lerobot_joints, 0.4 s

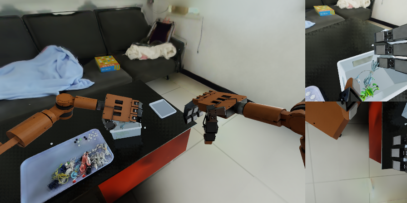R joints 142 -61 -107 -110 49 77 4, 482 -227 196, -44 -13 -89, -84 40 36, 114, tips -130 -32 146, -225 -161 110, -201 -193 108, -174 -219 95. L joints -150 -71 -36 45 -121 -62 -53, 669 178 85, 50 48 -72, 75 -65 9, 69, tips -131 53 134, -168 137 124, -137 160 125, -109 183 116. Torso joints 214. Base. Camera 86 0 668, 79 -1 -61, -1 -100 0
{"right_j1.pos": 142.1, "right_j2.pos": -60.6, "right_j3.pos": -106.6, "right_j4.pos": -110.0, "right_j5.pos": 49.0, "right_j6.pos": 77.2, "right_j7.pos": 3.8, "right_grip.pos": 100, "right_thumb_x.pos": -129.8, "right_thumb_y.pos": -31.8, "right_thumb_z.pos": 146.2, "right_index_x.pos": -224.8, "right_index_y.pos": -160.8, "right_index_z.pos": 110.0, "right_middle_x.pos": -200.9, "right_middle_y.pos": -192.6, "right_middle_z.pos": 108.1, "right_ring_x.pos": -173.8, "right_ring_y.pos": -218.8, "right_ring_z.pos": 94.7, "left_j1.pos": -150.0, "left_j2.pos": -70.8, "left_j3.pos": -35.7, "left_j4.pos": 45.1, "left_j5.pos": -121.3, "left_j6.pos": -62.3, "left_j7.pos": -53.2, "left_grip.pos": 57, "left_thumb_x.pos": -131.0, "left_thumb_y.pos": 53.3, "left_thumb_z.pos": 134.4, "left_index_x.pos": -167.6, "left_index_y.pos": 136.7, "left_index_z.pos": 124.2, "left_middle_x.pos": -137.1, "left_middle_y.pos": 159.5, "left_middle_z.pos": 124.7, "left_ring_x.pos": -109.4, "left_ring_y.pos": 182.8, "left_ring_z.pos": 116.3, "t1.pos": 214.0, "forward.pos": 0.0, "left.pos": 0.0, "turn_left.pos": 0.0}

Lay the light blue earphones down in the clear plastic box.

{"right_j1.pos": 142.1, "right_j2.pos": -60.6, "right_j3.pos": -106.6, "right_j4.pos": -110.0, "right_j5.pos": 49.0, "right_j6.pos": 77.2, "right_j7.pos": 3.8, "right_grip.pos": 100, "right_thumb_x.pos": -130.3, "right_thumb_y.pos": -32.4, "right_thumb_z.pos": 145.8, "right_index_x.pos": -225.5, "right_index_y.pos": -161.2, "right_index_z.pos": 109.4, "right_middle_x.pos": -201.3, "right_middle_y.pos": -192.8, "right_middle_z.pos": 107.8, "right_ring_x.pos": -173.9, "right_ring_y.pos": -218.8, "right_ring_z.pos": 94.6, "left_j1.pos": -149.7, "left_j2.pos": -71.0, "left_j3.pos": -35.8, "left_j4.pos": 44.8, "left_j5.pos": -121.3, "left_j6.pos": -62.2, "left_j7.pos": -52.5, "left_grip.pos": 56, "left_thumb_x.pos": -131.0, "left_thumb_y.pos": 53.0, "left_thumb_z.pos": 134.6, "left_index_x.pos": -168.0, "left_index_y.pos": 137.0, "left_index_z.pos": 123.8, "left_middle_x.pos": -136.9, "left_middle_y.pos": 159.2, "left_middle_z.pos": 124.3, "left_ring_x.pos": -110.1, "left_ring_y.pos": 183.4, "left_ring_z.pos": 116.1, "t1.pos": 214.0, "forward.pos": 0.0, "left.pos": 0.0, "turn_left.pos": 0.0}
